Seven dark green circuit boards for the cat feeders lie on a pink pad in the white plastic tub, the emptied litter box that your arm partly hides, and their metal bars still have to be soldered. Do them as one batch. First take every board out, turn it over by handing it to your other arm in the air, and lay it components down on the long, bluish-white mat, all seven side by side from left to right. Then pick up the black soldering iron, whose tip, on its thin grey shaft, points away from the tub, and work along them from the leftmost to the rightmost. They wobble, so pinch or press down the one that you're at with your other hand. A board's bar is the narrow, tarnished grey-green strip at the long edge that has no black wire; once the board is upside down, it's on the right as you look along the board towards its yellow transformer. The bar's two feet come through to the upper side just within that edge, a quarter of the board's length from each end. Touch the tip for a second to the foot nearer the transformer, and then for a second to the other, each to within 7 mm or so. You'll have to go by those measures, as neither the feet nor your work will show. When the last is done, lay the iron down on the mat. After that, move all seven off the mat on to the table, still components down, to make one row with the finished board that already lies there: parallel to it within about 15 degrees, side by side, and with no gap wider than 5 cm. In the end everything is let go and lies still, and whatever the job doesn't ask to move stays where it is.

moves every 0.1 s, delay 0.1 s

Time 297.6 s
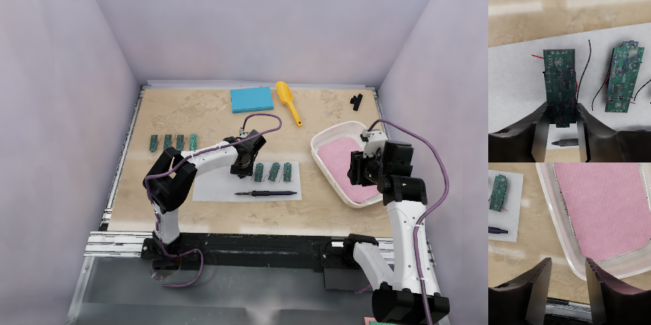C561 R583694346490572569599501514039 L490733370501592538599504489029

L437479560504497497490
L438484558503499498490
L445486559504500497490
L449489560505500497490
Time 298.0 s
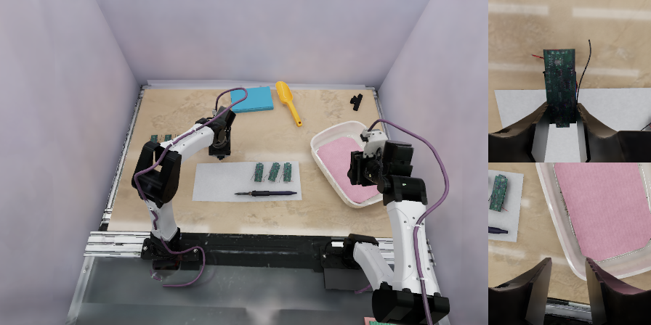C561 R583694346490572569599501514039 L469729389497592540600503501029

L459502550505500498490
L468510544506501498490
L484518528505502498490
L496521517505504498490
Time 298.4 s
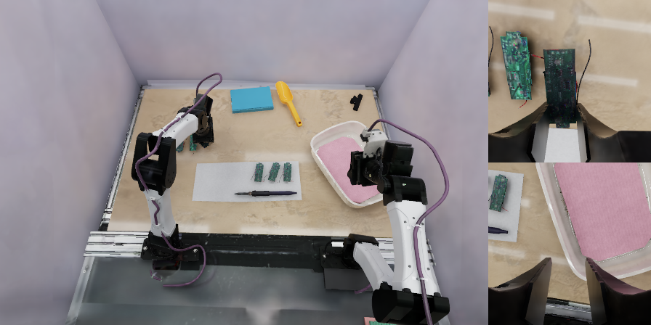C561 R583694346490572569599501514039 L454735401494592539600503507029

L502513509504504497490
L502509503503504498490
L501505500502503498490
L501503499501503499490
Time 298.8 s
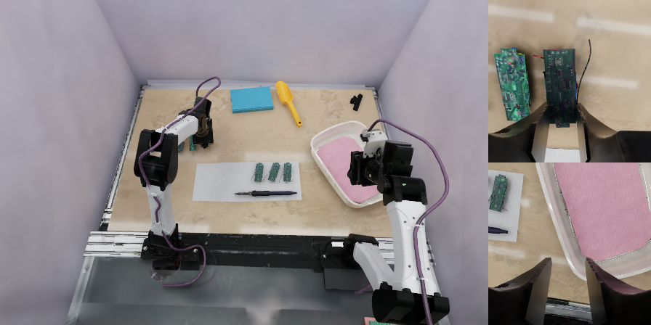C561 R583694346490572569599501514039 L455739403495591541600502506029

L501501499501503499490
L501500500501503499490
L501499500502503499490
L500498500502503499490
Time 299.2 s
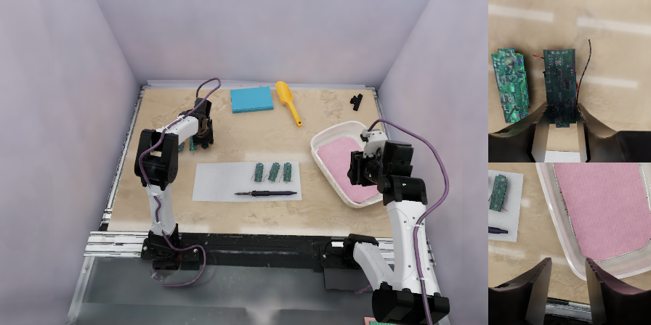C561 R583694346490572569599501514039 L455740403495591541600502506029

L500498500501502499490
L500496500
L501494502
L501494502
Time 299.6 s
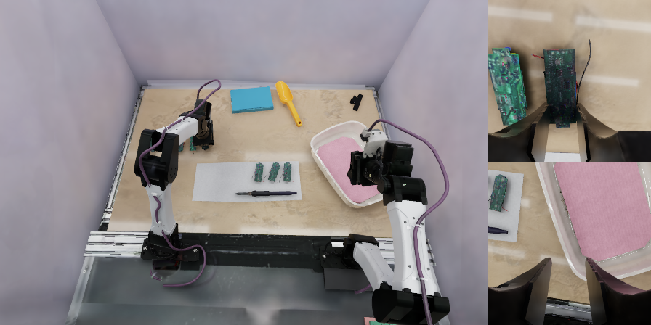C561 R583694346490572569599501514039 L455741403497591541600502504029

L501494502
L500494501
L500494501
L500495501
L500495501
L500496501
